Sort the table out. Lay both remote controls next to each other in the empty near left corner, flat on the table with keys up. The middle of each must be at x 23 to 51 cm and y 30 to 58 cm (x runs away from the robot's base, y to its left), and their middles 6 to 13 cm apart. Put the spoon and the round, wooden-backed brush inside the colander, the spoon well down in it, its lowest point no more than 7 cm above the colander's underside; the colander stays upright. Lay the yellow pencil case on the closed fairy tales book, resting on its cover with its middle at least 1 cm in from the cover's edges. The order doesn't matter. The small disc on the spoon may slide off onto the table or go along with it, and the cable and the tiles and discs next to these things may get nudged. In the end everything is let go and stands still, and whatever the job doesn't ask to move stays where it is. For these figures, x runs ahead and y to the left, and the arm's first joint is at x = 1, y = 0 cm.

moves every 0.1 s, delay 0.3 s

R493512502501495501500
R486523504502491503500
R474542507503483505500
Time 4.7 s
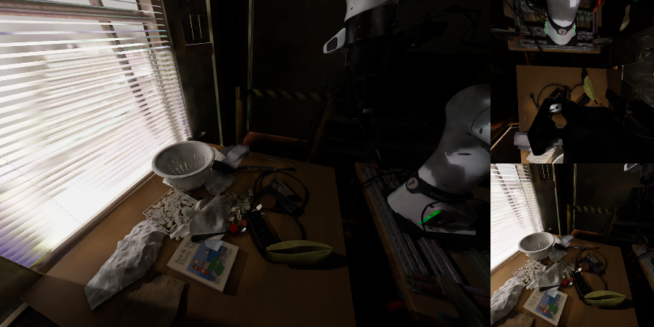C540 R572552347517594470470476408087e672464331

R467556511504477506500
R460568514505472506500
R455575515506469507500
R452578516506467507500
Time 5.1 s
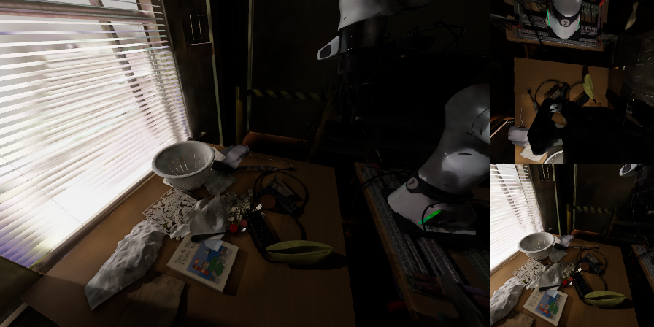C540 R566560347514595474482477404087e666462333

R451579517507466507500
R451579518507466507500
R450578518507466507500
R450573518506468507500
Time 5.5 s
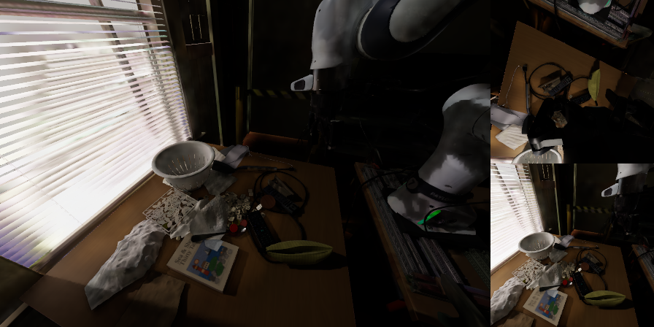C540 R553583350512598484514482403087e647460337

R450569517506469507500
R453562516505472506500
R456556515505475506500
R462547512504478505500
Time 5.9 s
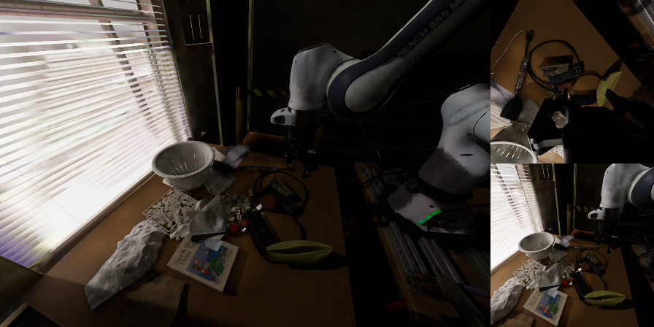C540 R541605354507600493544491411087e624462340

R466539510504481504500
R472529508503485503500
R476522507502488503500
R482512506501492502500
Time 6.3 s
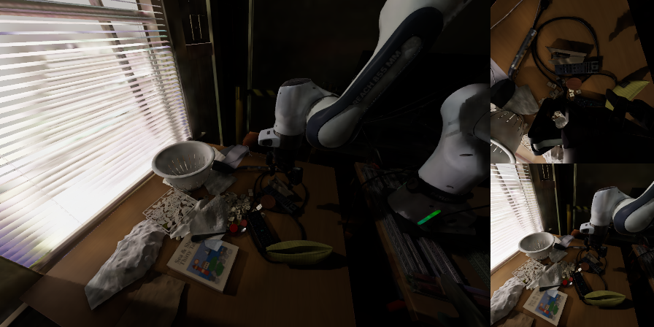C540 R531622357502600498564497423087e606470342

R487506506501495502500
R490501505501496501500
R492499505501497501500
R493498505
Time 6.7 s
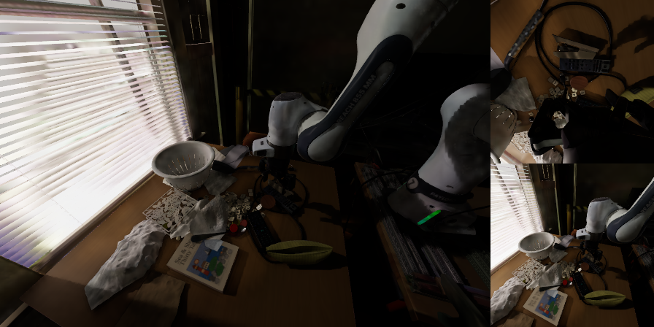C540 R527626357501600500569499428087e600473342

R494498504
R495499504
R497500503
R498500501
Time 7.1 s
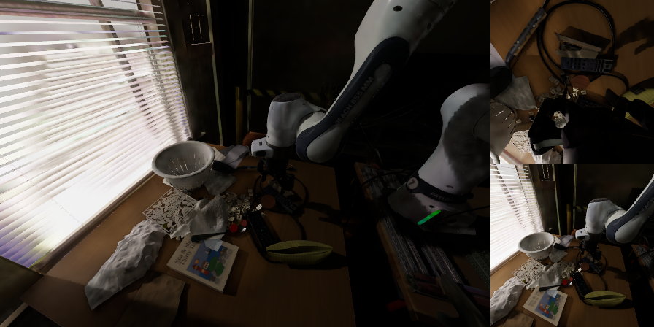C540 R526626358501600500570500429087e599473342

R499501500
hold
hold
hold
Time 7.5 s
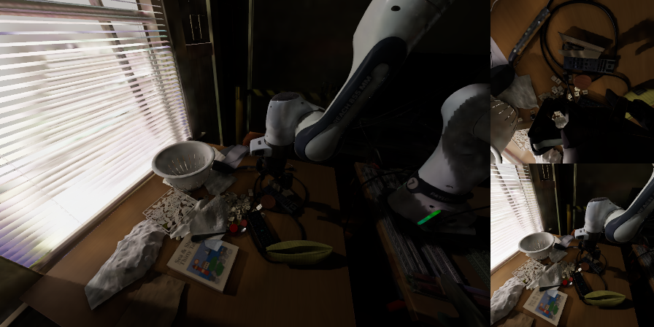C540 R525626359500600500571500429087e599474343

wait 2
R500510499500497500494
R499522497499494500494
R498533497499491500500
R496540497500490501500
R495541498500492501500
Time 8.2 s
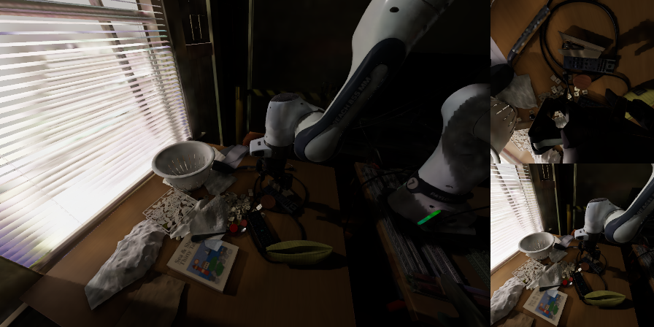C540 R525627358501600500573500431081e597475343

R495539498500494501500
R495534499500496500500
R495530500
R496524501
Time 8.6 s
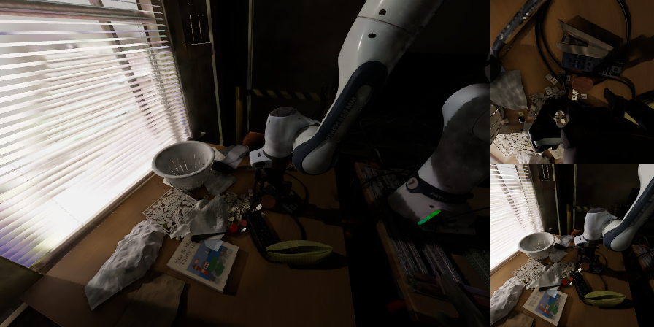C540 R525639357501600500578499438081e591480345

R496521502
R497516502
R497513502
R497508501
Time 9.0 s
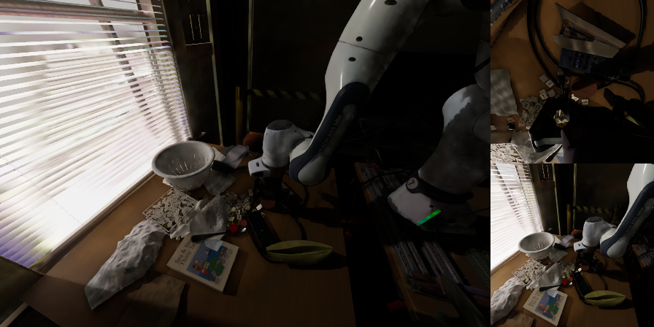C540 R525647357501600500579499439081e585486346

R498504501
R498501501
hold
hold
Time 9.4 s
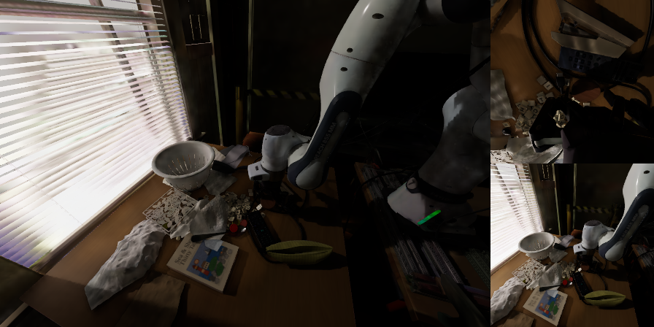C540 R525650357501600500579499439081e583489346

hold
hold
hold
hold
hold
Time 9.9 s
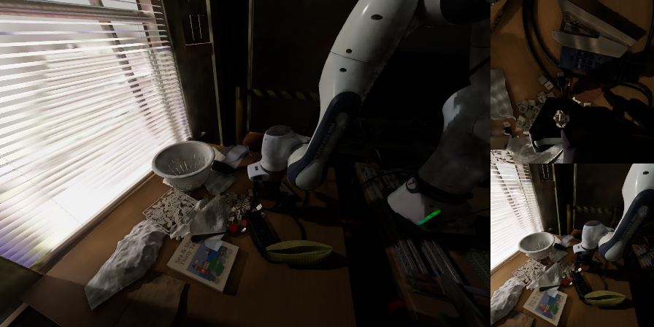C540 R524650357501600500579499439081e583489346

hold
R501500500500500500460
R501500500500500500460
R501500500500500500460
R501500500500500500460
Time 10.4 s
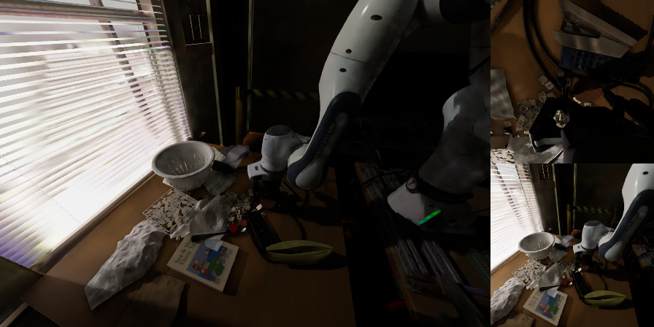C540 R524650357500600500579500439079e583489346

R501500500500500500460
R501500500500500500460
R501500500500500500460
hold
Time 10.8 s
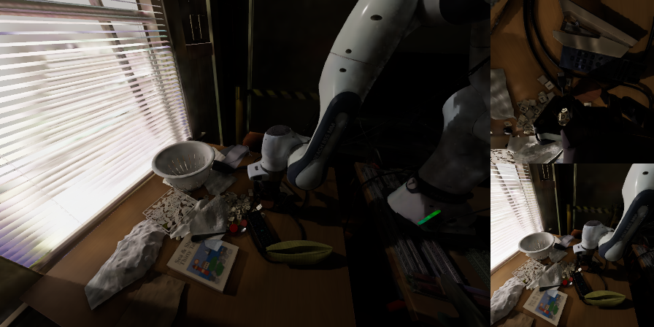C540 R524650357500600500579500439063e583489346

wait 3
R501487500
R501474500
R497453502500502501490
R495433503500504501490
R483420508499511503490
R472415513499518505490
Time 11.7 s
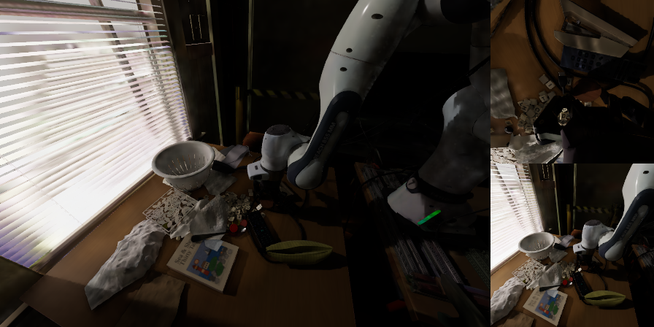C540 R522645358499600500579501439063e586485346

R459421518498526507490
R450430522497531509490
R441438523496533510490
R436444524496534510490
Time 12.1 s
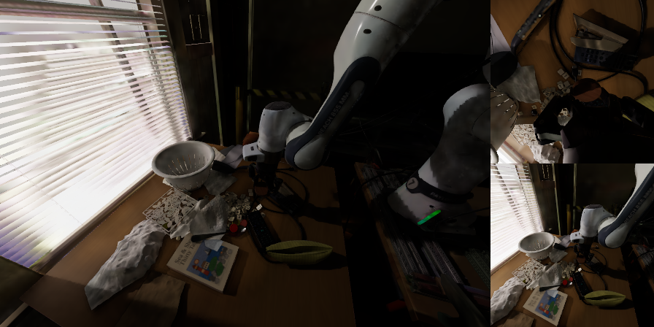C540 R512624363490600501569508428063e594478345

R432450524495534509490
R428454523495534509490
R423464523494533509490
R418474523494531509490
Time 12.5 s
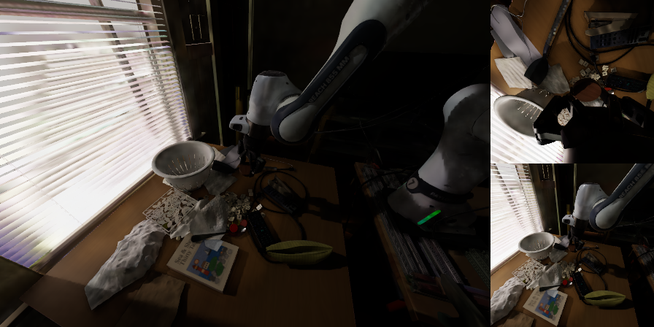C540 R496609371479598504546513412063e597476345

R419486523494528508490
R420495523494525507490
R426502520495521505490
R431505517495518504490
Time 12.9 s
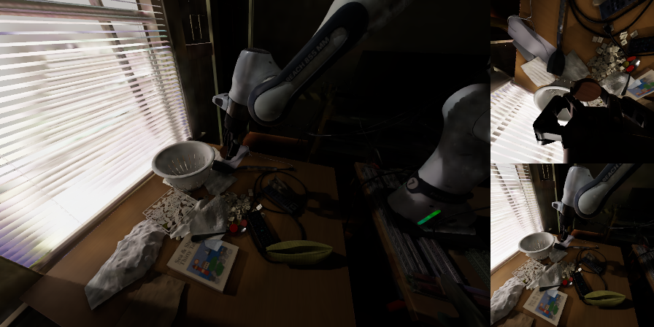C540 R476598381469595508516513402063e592480346

R440506512495515503490
R446505508495512503490
R456503503496509502490
R464501501496508501490
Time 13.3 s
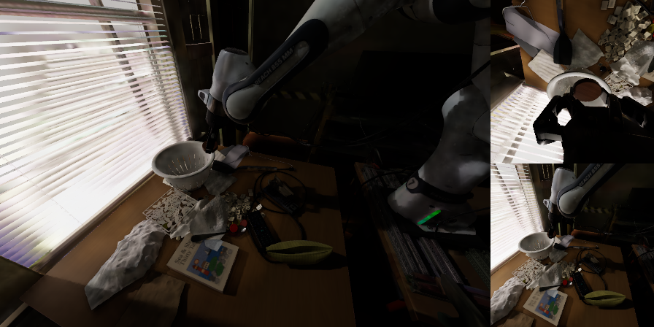C540 R459599389465593511497510401063e582490348

R474499497497506500490
R481497494497504500490
R487496491497503500490
R490495490497502499490
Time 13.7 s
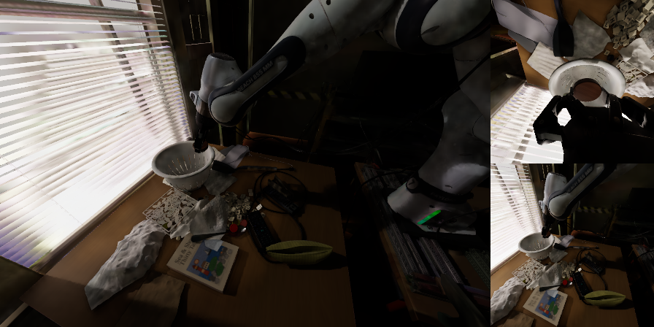C540 R449601393464592512490509401063e577498349

R492495490497502499490
R492495490497502499490
R493496491
R495498493
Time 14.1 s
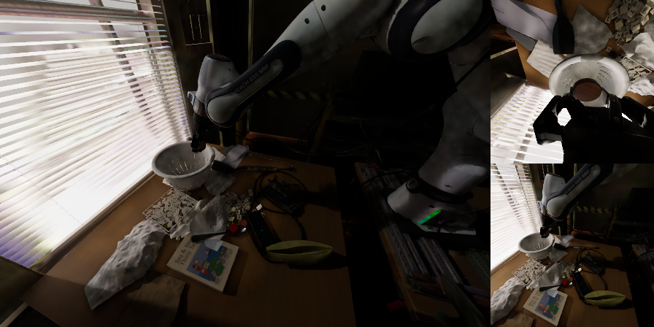C540 R448601393464592511490508401063e576500349

R498501495
R500502498
hold
R501500502
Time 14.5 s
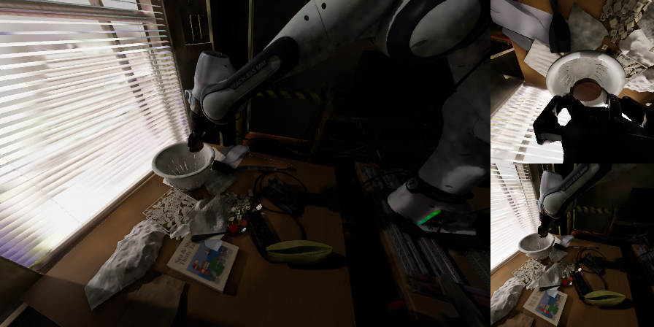C540 R446600390464593510488506401063e575501348

R501499502
hold
hold
hold
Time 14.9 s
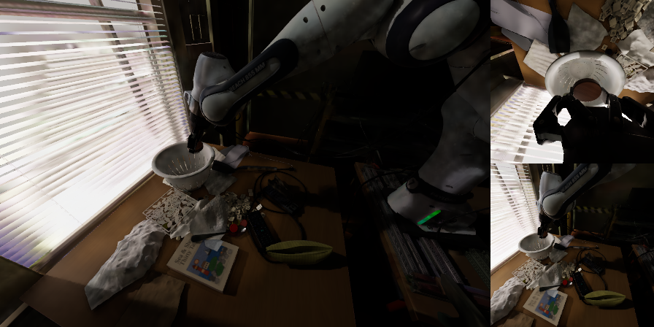C540 R446600391464593510488507401063e575501348

hold
R497511500
R494523500
R489539501500499501490
R484551501
R479555502501499503490
R476556503501499505490
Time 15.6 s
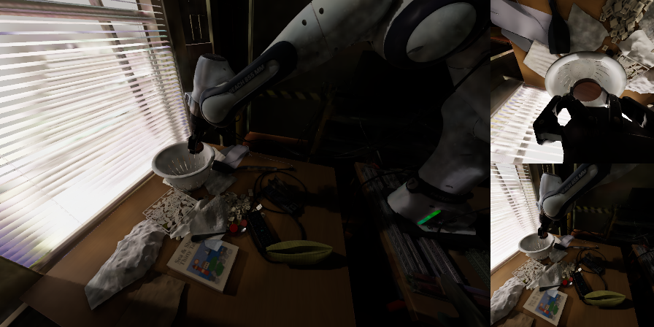C540 R446606390466593510488507401063e573506348

R476551504500499505490
R476546505500500505490
R477540506500500505490
R477535506500500505490
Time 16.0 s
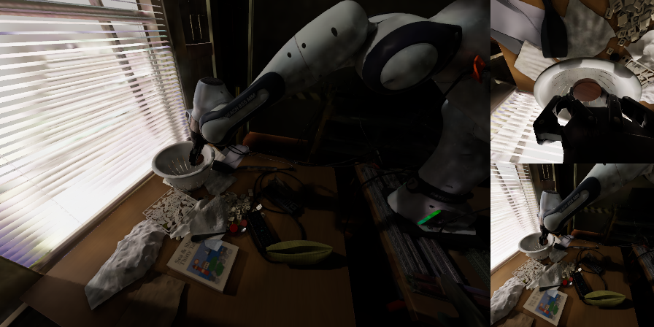C540 R444621390466593511489508401063e569515349

R479531504499500505490
R480528504499500505490
R482523504499500505490
R484520504499500505490
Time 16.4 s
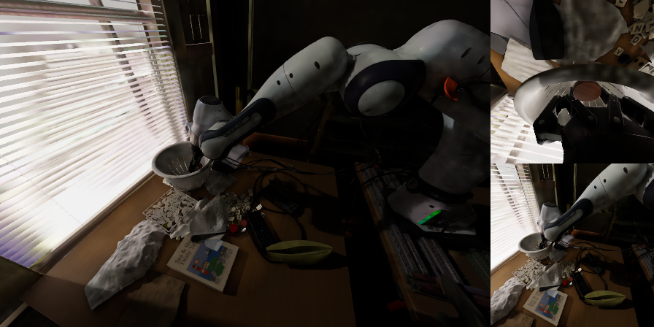C540 R440633391465593511490508401063e566527350

R486515504499500504490
R488512504499500504490
R490507503499500504490
R492503503499501503490
